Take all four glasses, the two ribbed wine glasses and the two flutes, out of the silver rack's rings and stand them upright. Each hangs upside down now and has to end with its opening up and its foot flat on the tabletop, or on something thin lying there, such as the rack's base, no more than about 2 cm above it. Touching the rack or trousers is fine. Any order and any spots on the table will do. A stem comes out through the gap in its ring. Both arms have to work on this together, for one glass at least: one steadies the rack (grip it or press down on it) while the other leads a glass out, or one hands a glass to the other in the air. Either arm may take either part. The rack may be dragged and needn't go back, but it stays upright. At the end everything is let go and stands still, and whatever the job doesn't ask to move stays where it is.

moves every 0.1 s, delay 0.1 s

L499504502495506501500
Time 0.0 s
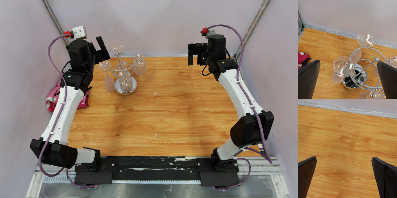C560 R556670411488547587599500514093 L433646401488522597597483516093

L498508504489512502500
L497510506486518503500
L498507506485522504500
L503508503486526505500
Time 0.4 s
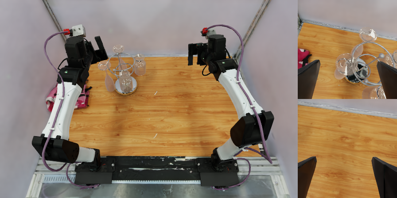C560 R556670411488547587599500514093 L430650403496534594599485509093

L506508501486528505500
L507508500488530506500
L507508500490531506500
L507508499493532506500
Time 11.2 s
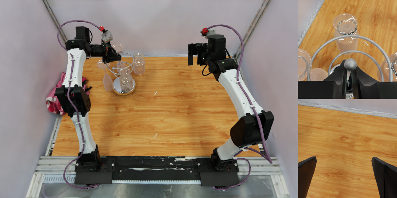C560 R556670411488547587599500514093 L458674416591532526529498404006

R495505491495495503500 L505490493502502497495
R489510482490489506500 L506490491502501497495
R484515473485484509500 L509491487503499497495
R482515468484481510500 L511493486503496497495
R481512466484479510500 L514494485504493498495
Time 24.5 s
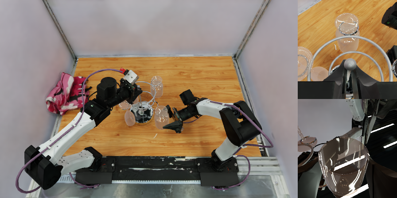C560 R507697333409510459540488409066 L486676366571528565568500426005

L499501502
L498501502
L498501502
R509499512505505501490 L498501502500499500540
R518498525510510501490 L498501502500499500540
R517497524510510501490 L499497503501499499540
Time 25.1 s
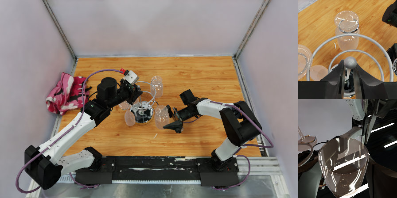C560 R509697335408510462537490408066 L485682365569535563568498427042

R520495529514511501490 L503478507507499495540
R519494531517511501490 L505471508509499494540
R517494530516510500490 L506471508509500494534
R521495535517512499490 L499472497506500494513
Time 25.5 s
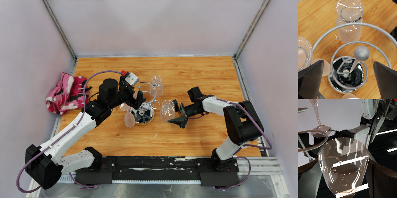C560 R516696344404510475525500403066 L484682366567535566570500429086

R521496535518512497490 L491469489506500495507
R520497533517511496490 L488470485505500495500
R513500524536505499490 L479471483500500496500
R504503513555498501490 L473476484493500497500
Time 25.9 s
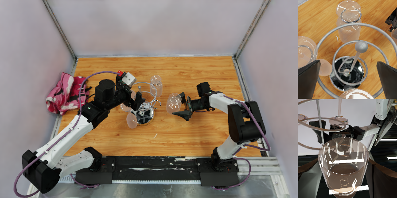C560 R522693353401511488514516402066 L480677363567532567571499429092

R499506507572493502490 L474488492484502499500
R499510506580491502490 L480496497479505499500
R499513506584491503490 L486507500475510498500
R499514504585491503490 L490515501473513497500
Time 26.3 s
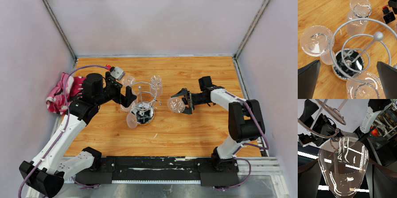C560 R522691354401511489515576436066 L470674365565542563574487434092

R499515503585490503490 L490517500474517494500
R498514504586490503490 L490511499478520491500
R498510505588490503490 L491507500482521485500
R498510505589490503490 L492504500486522481500
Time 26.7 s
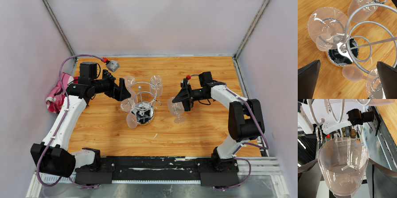C560 R523693354401511489510599509066 L463682370571554544568463436092

R502509519571496499490 L495501498489519478500
R506511535553502496490 L498497497493517476500
R508514543535507494490 L501492496496514478500
R511516552528510493490 L501489498498511477500
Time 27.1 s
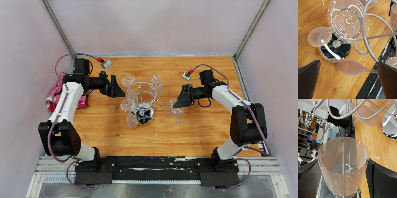C560 R523694356401512492505580560066 L459687372584547529553442439092

R513517559525513492490 L500488501498509477500
R513518558521513492490 L499489502499507477500
R513518561520514492490 L498490503498505477500
R514517562519514493490 L498489503498504476500
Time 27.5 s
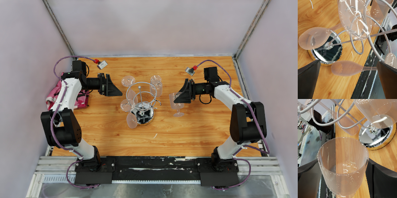C560 R526697368401514503512567574066 L457689373591534523541430442092

R513515561518514494490 L498488503499503477500
R514514563519515494490 L500488501483499478500
R515512565520516494490 L502487499468496479500
R515511563519515495490 L504486497460495481500
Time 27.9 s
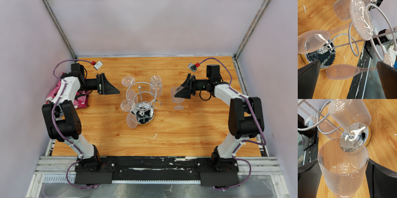C560 R529700379402515513519556581066 L455690375595522522530417453092

R516511566520516495490 L503485497452493481500
R517510568521517496490 L502483498447491481500
R516506566521516496490 L502483499450491482500
R517504568523517496490 L502484499446490481500
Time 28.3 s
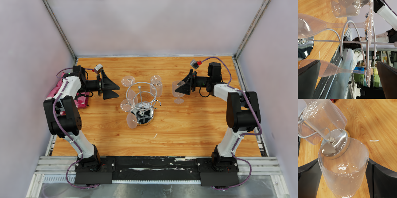C560 R532705391403513523526545585066 L455689375595521521522402499092

R518502570525517497490 L502488499443490480500
R518501566523517497490 L501491499446491481500
R519501567524517498490 L500490500444491481500
R520500568525518499490 L500490500442490481500
